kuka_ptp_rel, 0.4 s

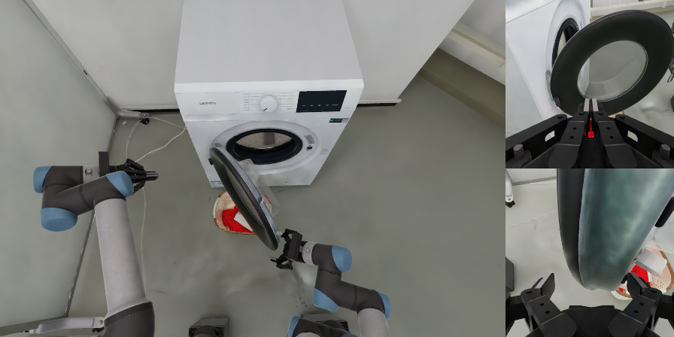R joints -198 -108 149 -132 -43 -89, 351 -35 419, 24 69 -69, 95 -32 0, 85. L joints -158 -74 79 -82 -149 104, 566 388 673, 21 -84 -50, -97 -25 0, 1. Camera 224 58 1468, 41 -1 -91, -4 -100 0

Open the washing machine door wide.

R: PTP_REL {A1 4.15, A2 -0.81, A3 1.09, A4 -4.34, A5 -1.55, A6 5.85}
L: PTP_REL {A1 -0.08, A2 -0.16, A3 0.18, A4 0.04, A5 0.06, A6 -0.03}
L: GRIP(0.4)
